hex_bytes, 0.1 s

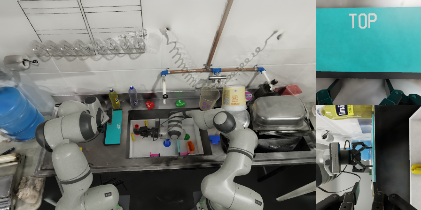R -161 1229 610, -100 0 8, 0 100 0, 30. L -403 1248 656, 0 100 0, 5 0 -100, 84. Camera 1250, 0 83 56, 100 0 0

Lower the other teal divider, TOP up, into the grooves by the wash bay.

800800800800800800A9E8668058048008008000B2
